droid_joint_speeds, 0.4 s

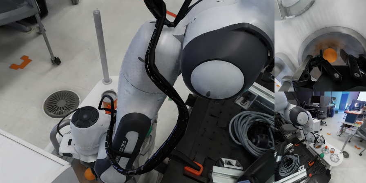R joints 12 88 3 -76 -12 168 -46, 583 177 -31, 6 3 -100, -94 35 -5, 56. Camera 275 418 820, 31 -58 -76, -88 -48 0

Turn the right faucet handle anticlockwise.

[0.02, -0.25, -0.02, -0.28, -0.02, 0.02, -0.01, 0.36]
